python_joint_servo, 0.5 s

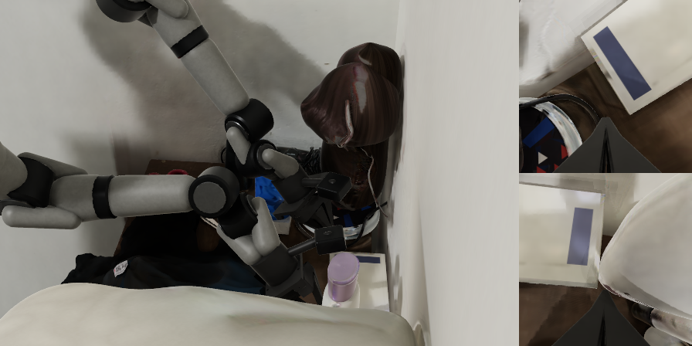R joints 6 -24 -6 -96 -47 57 -14, 581 -104 64, 65 -8 -76, 10 -98 19, 0. L joints -62 3 -110 -35 98 6 5, 584 99 48, 60 -15 -79, -47 -86 -19, 0. Camera 597 -948 934, -10 80 -59, 99 13 0
right.servo_j([0.110, -0.419, -0.104, -1.679, -0.815, 0.997, -0.246])
right.gripper.move(0.000)
left.servo_j([-1.079, 0.053, -1.918, -0.613, 1.709, 0.105, 0.080])
left.gripper.move(0.000)

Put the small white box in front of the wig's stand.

right.servo_j([0.054, -0.444, -0.017, -1.547, -0.793, 0.893, -0.211])
left.servo_j([-0.982, -0.109, -1.875, -0.316, 1.644, 0.236, -0.042])
